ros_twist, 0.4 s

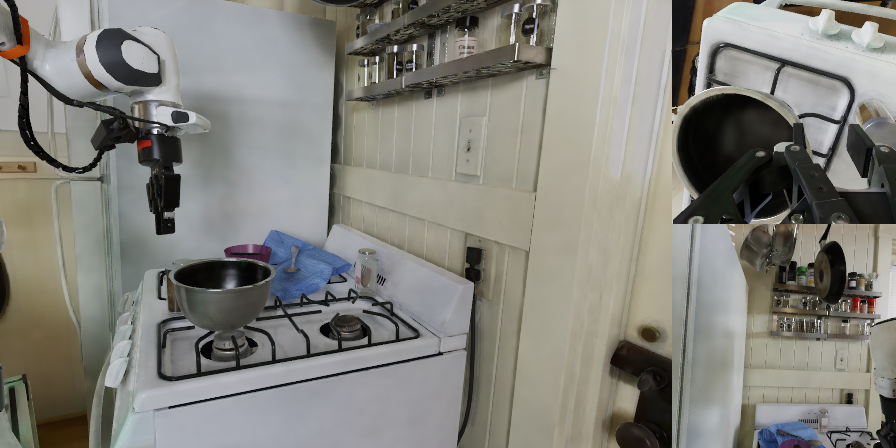R 303 93 210, -4 -22 -98, 4 97 -22, 35. Camera 74 -656 361, 63 75 -18, 77 -64 4

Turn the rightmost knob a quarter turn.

twist: {linear: {x: -0.160, y: 0.033, z: -0.256}, angular: {x: -0.97, y: 0.53, z: 1.55}}
gripper: {position: 0.035}
